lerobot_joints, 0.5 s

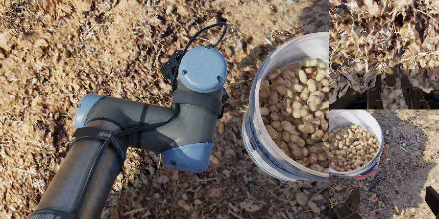R joints -72 -55 -112 -77 81 14, 378 -338 453, 47 -1 -88, 1 -100 2, 88. L joints -101 -124 -97 -49 90 -39, 597 26 33, 0 0 -100, 46 -89 0, 29. Camera 369 57 953, 26 4 -97, 1 -100 -4
{"right_j1.pos": -71.9, "right_j2.pos": -54.8, "right_j3.pos": -111.6, "right_j4.pos": -76.7, "right_j5.pos": 81.4, "right_j6.pos": 14.0, "right_grip.pos": 100, "left_j1.pos": -101.0, "left_j2.pos": -124.3, "left_j3.pos": -96.9, "left_j4.pos": -48.9, "left_j5.pos": 90.3, "left_j6.pos": -39.4, "left_grip.pos": 33}

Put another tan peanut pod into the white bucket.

{"right_j1.pos": -71.9, "right_j2.pos": -54.8, "right_j3.pos": -111.6, "right_j4.pos": -76.7, "right_j5.pos": 81.4, "right_j6.pos": 14.0, "right_grip.pos": 100, "left_j1.pos": -100.9, "left_j2.pos": -125.1, "left_j3.pos": -97.0, "left_j4.pos": -47.9, "left_j5.pos": 90.3, "left_j6.pos": -40.9, "left_grip.pos": 33}
